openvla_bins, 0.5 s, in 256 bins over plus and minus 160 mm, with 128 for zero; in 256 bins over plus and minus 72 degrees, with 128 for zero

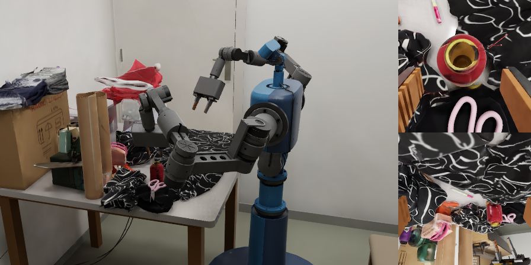R 5 -111 2022, -39 91 -11, 72 23 -65, 68. L -173 81 1700, 5 64 76, 99 3 -10, 44. Camera 812, 0 -94 -34

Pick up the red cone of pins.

128 128 128 128 128 128 255 128 138 140 129 129 128 169
